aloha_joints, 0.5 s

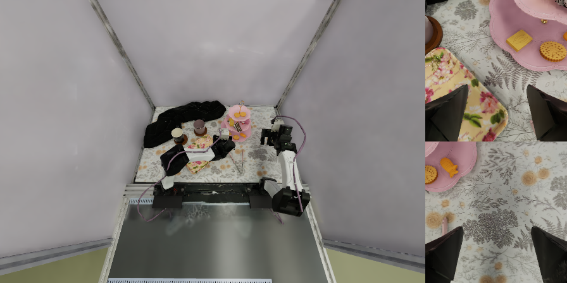R joints -13 58 49 -33 -9 -8, 285 -343 192, 76 -1 -65, 0 -100 1, 85. L joints -62 111 68 1 -49 -34, 323 -51 108, 91 -8 -41, -9 -100 -1, 72. Camera -168 3 961, 49 2 -87, 0 -100 -2
[-1.089, 1.939, 1.193, 0.018, -0.857, -0.596, 0.84, -0.219, 1.005, 0.859, -0.584, -0.150, -0.141, 0.98]

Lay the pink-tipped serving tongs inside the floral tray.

[-0.888, 1.384, 0.818, -0.195, -0.746, -0.582, 0.89, 0.126, 0.923, 0.756, -0.624, 0.087, 0.075, 0.98]
